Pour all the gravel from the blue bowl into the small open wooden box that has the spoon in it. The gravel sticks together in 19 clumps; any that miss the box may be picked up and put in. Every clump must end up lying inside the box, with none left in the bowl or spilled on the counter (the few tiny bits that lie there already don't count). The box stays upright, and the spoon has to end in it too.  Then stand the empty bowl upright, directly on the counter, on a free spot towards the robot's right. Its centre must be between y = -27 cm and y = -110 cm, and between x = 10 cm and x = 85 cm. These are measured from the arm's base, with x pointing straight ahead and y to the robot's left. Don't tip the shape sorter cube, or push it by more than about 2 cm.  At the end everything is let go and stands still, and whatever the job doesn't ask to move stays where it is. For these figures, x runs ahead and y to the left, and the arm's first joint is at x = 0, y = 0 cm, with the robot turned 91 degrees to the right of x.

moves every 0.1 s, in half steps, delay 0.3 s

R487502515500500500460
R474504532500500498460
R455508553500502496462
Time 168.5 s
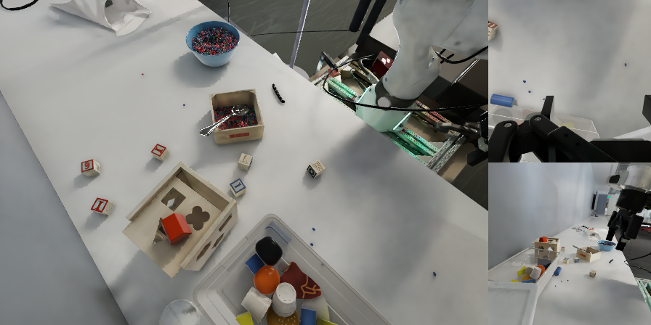C564 R589575279487598485585503447088e640502401

R442508572498502496473
R444506574498500498483
R443504580498500500492
R443504584498500500500
R440506590
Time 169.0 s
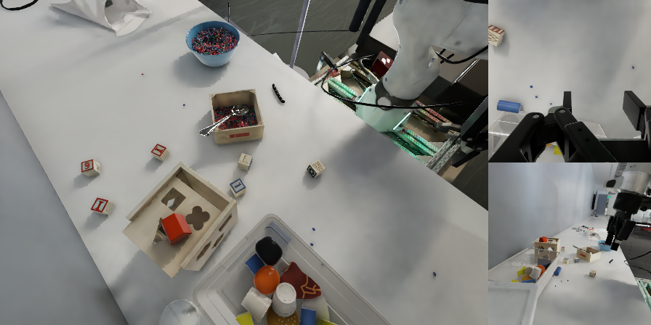C564 R583577284490598485584500446052e640503403

R438506592500500498500
R438508594500500498500
R440508592500500496500
R440508592
R441508590500500496500
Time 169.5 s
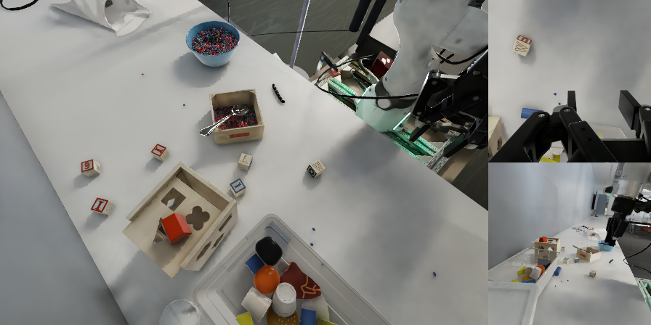C564 R572579297492598484583498445048e643506408

R441508590
R443508590498500496500
R443508590
R443508588498500496500
R443508588500500496500
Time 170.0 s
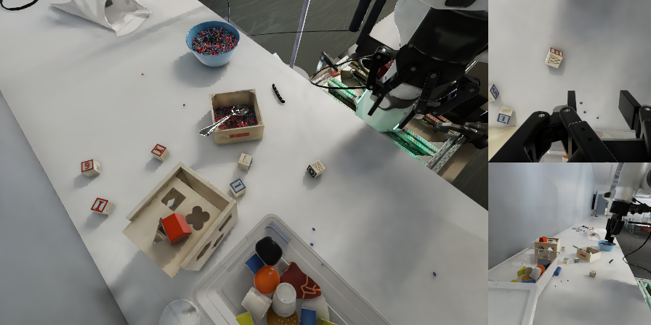C564 R559581312494598483582495443048e645509411

R443508586500500496500
R443510586500500496500
R441510586502500494500
R439510584502500494500
R435508584502500494500
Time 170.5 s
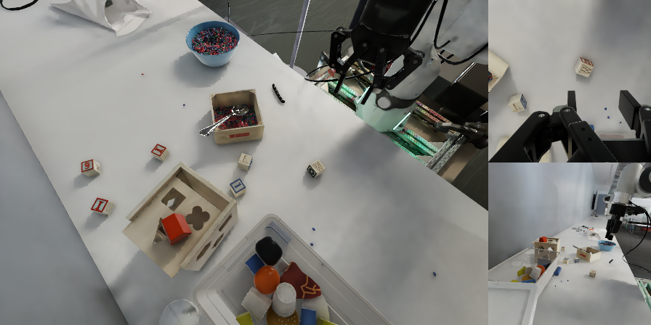C564 R548583326496598481581492442048e646509411

R433506582502500494500
R431504582502500494500
R429504585502500494500
R429504585501500492500
R427506585501500492500
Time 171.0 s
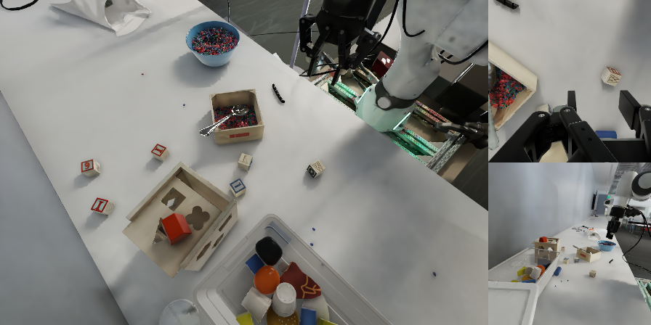C564 R538586341499598480580489441048e645508409

R427506585503500492500
R429508587503500492500
R429508587503500492500
R429508589503500492500
R429508589503500492500
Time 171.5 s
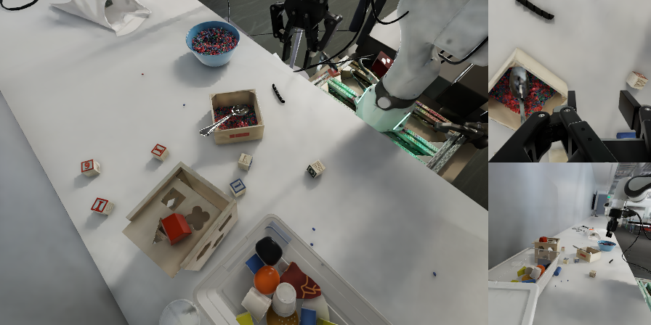C564 R526588354502597478578485440048e637503406

R429508587503500492500
R431506580501500492500
R431506576501500490500
R430506572499500490500
R428506573497500490500
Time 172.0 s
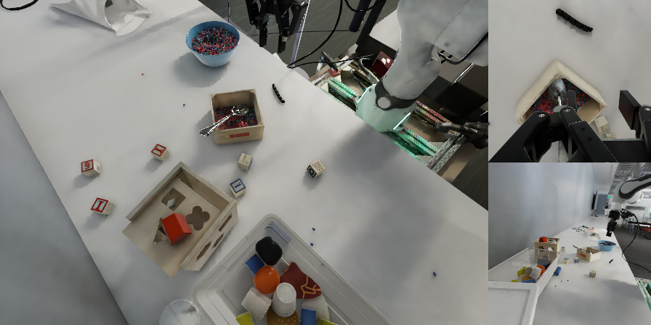C564 R514590370504598478577483438048e627499402

R428506573497500490500
R426506573499500488500
R427506575499500490500
R425506575501500490500
R423508577501500490500
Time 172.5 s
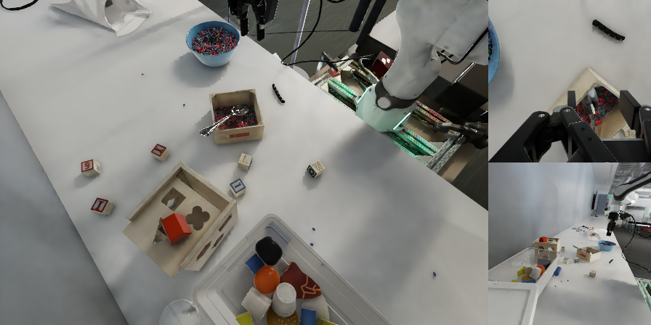C564 R503593384507597476575479437048e613496395

R423508577503500490500
R419510579505500490500
R419514581507498490500
R421518583505498488500
R421522583503498488500
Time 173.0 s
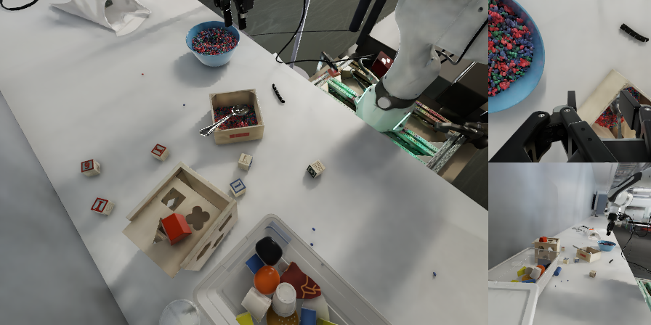C564 R492595397511595472572473436048e593497380

R423524581501500488500
R423524579499500488500
R423524577497500488500
R421524575495500488500
R420524573495500488500
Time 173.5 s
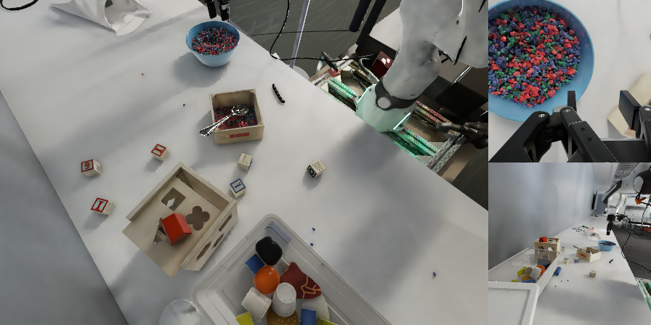C564 R480599412516595474569471434048e569507369

R422528571495502486500
R428530565495502486500
R435530556495502486500
R443528546497502488500
R454520533497502490500
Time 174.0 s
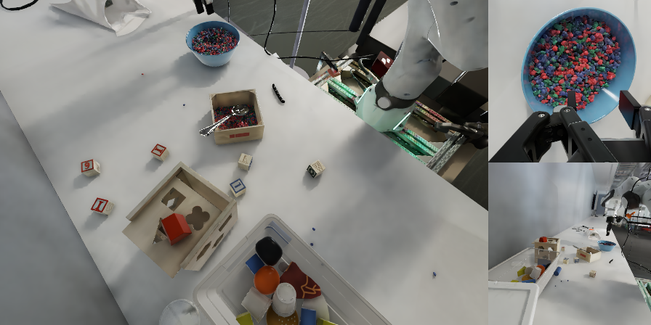C564 R469604426521593472565465433048e552523378

R461518522498502492500
R469516516
R473516512
R476514507
R480512505
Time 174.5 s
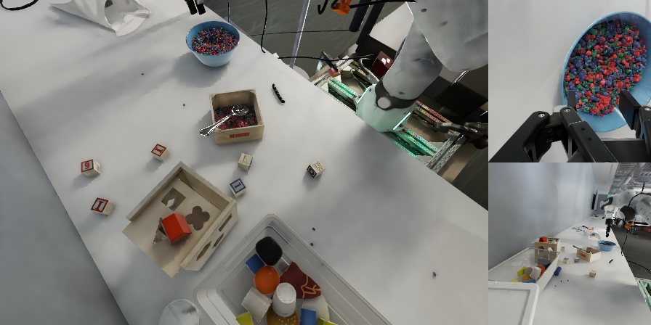C564 R462609434527591470562459433048e543539391

R480512505498502498500
R482512505e495558550
R484510505
R488508503
R490502499
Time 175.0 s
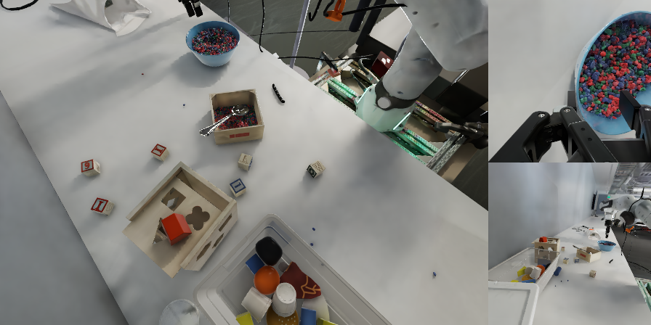C564 R460612436528591470562459433048e541546396

R492498497e502526526
R494496494
R494496494
R496498496e501516520
R496500498
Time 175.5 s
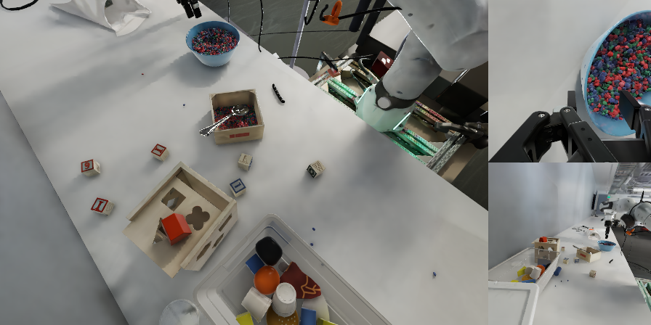C564 R459614437529591470561459433048e541550400

Re501510514
hold
hold
hold
hold
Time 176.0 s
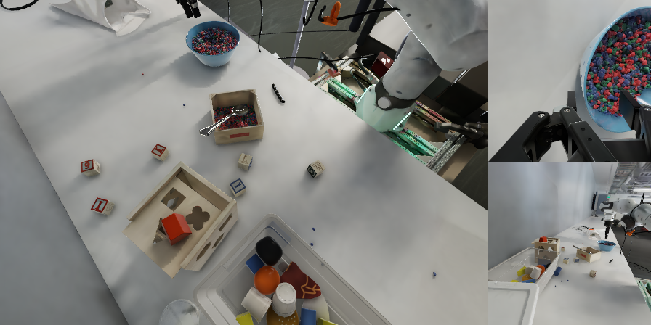C564 R458613437528591469561458433048e541552401

hold
R504510502
R506522504
R508536503
R510546501
R508542501
R510538499
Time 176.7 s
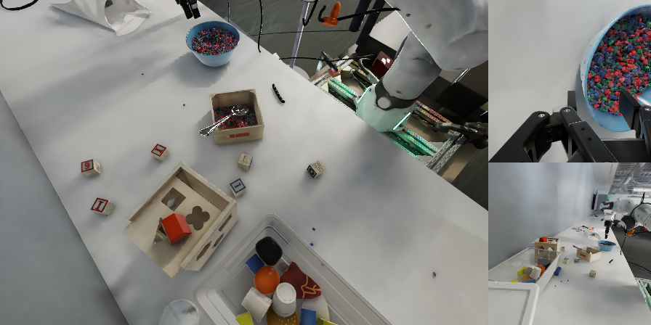C564 R458614436528591468560457433048e541552401

R512530501
R512524503
R514518503
R514512505
R516510503
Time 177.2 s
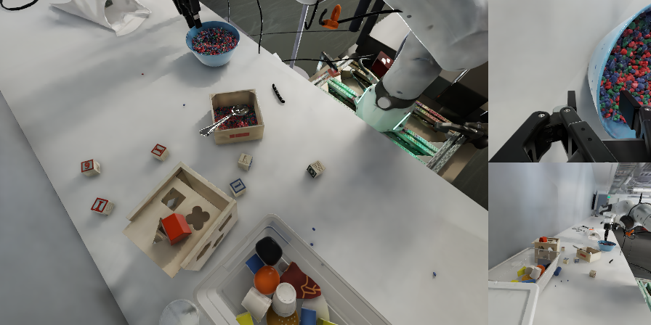C564 R458622435529590467559457432048e540552399

R516510503
R516506503
R516502505
R514498505
R514494507
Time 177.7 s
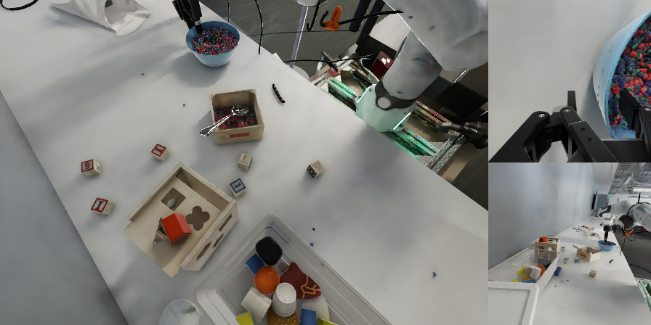C564 R459626435529590467559456432048e539552397

R512494507
R512494507
R514496505
R518504503
R520512505
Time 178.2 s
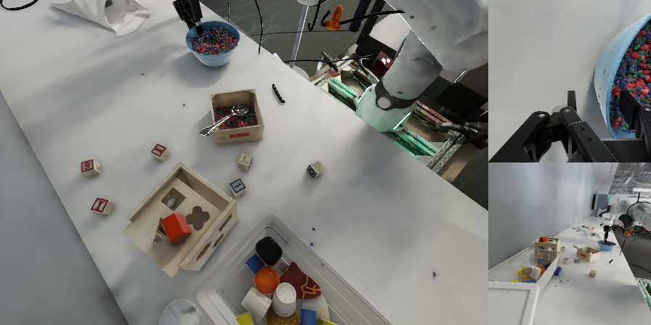C564 R459626435528591468561458433048e539550395

R516518505498504496500
R510516505
R504508502
hold
R494498500
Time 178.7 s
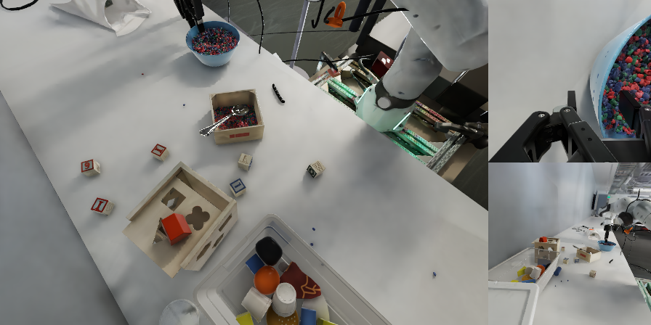C564 R461625435528591469561458433048e540547393

R494498500
R494498500
R494498500
R494498500
R494500500
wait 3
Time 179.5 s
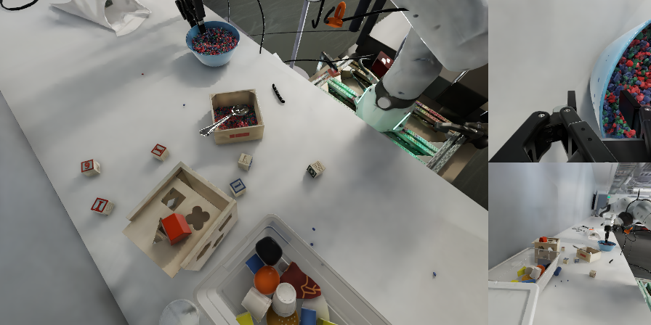C564 R461625435528591469561458433048e540547393

R500504502
R500504502
hold
hold
hold
R500498496
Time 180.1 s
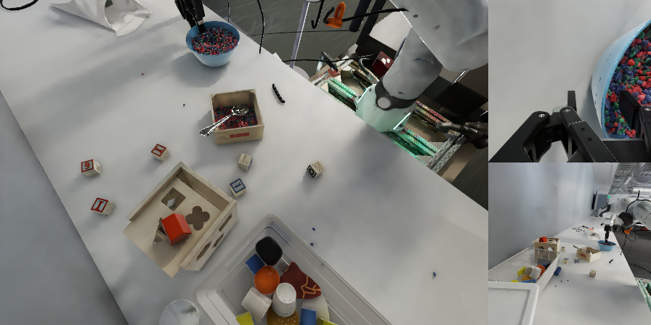C564 R461626436528591469561458432048e540547393

R502498494
R502498496
R502498496
hold
hold
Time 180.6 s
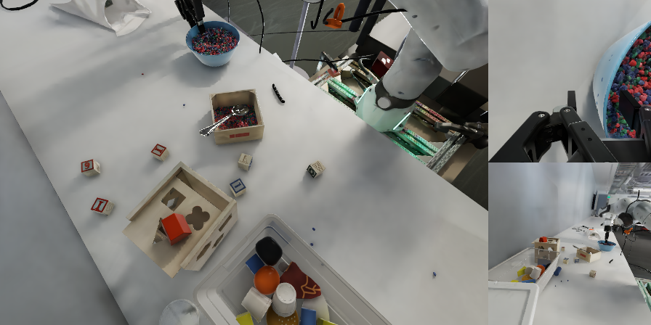C564 R461626436528591470561458432048e540548393

hold
R500498498498500500460
R500498498498500500460
R500498498498500500460
R498498500500500500464
R498500500500500500474
R498500500500500500484
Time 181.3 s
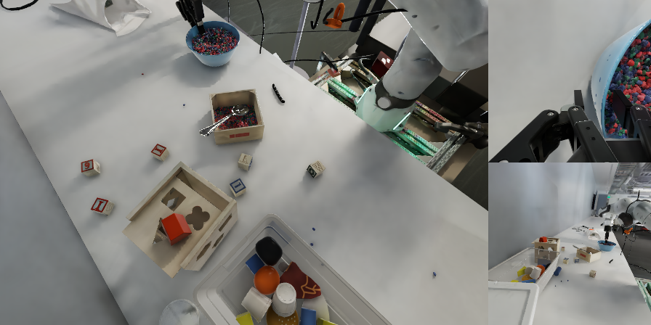C564 R461626435529591469560458433031e540548393

R500502500500500500494
hold
hold
hold
hold
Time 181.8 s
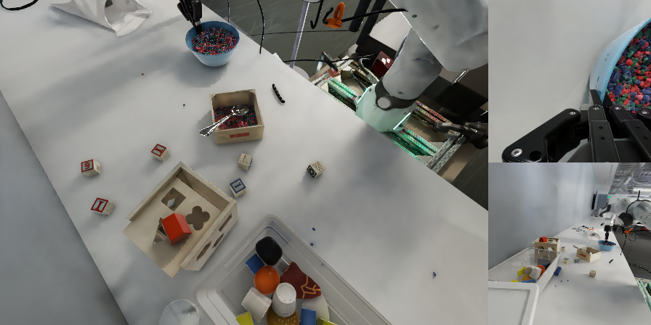C564 R461625435529590468560457433004e540547393

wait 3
R498492500
R498482500
R498462494502500504496
R497440488504500506496
R494414470509498509496
R497390454513496511496
R504380434515496515496
R513380419517496515496
R522394408515496517496
R530408404515496517496
R534424404513494517496
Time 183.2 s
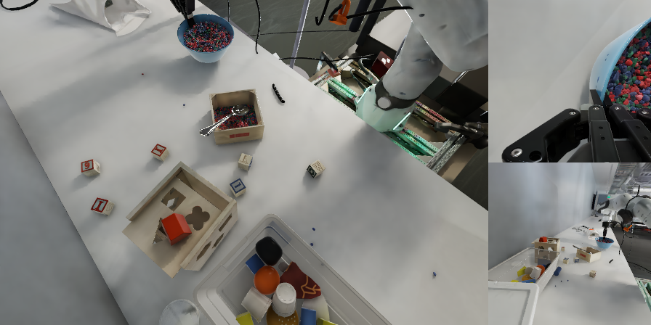C564 R455615430523594476565467431004e542541386

R538436403513494517496e601378420
R540450429509496513496e589402448
R540456429509496513496
R538456428509496513496
R534462442507496512496
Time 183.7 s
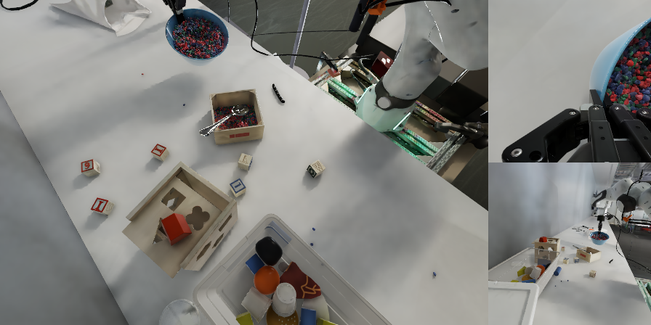C564 R452603413513599489570483430004e550525368

R534460430509494513496
R532462428509494515496
R530464442507494512496
R530466440507494512496
R529470450507494512496
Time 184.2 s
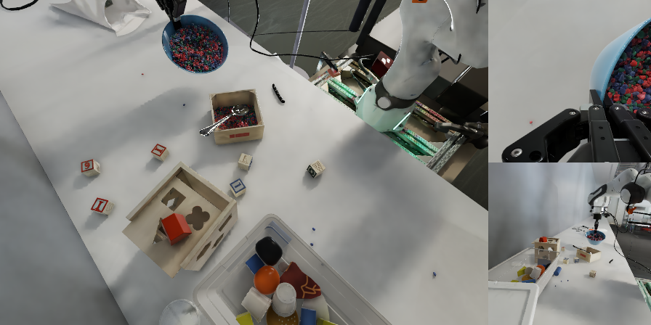C564 R453599400505600496572494431004e560516360

R527472458507494512496
R528472462505494510496
R526474472502494508496
R525474480500494506496
R523476485500494506496
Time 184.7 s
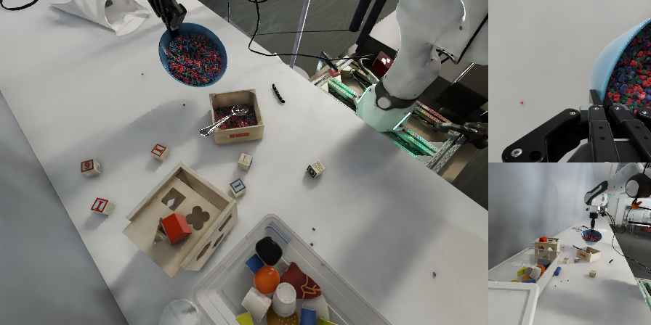C564 R453597389499600503573503432004e568510355

R523476487502494506496
R521474487502494506496
R521474485502494506496
R521474483502494506496e542468525
R519476489500494506496e540470526
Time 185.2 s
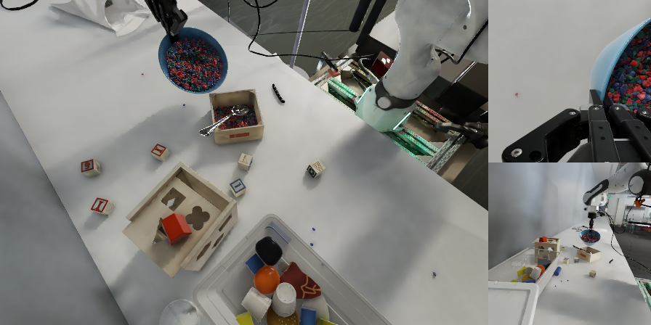C564 R453597384497600505574506433004e571508354

R520476493498494504496
R520478497498494504496
R518478499498494504496
R518478497498494504496
R518478497498494504496
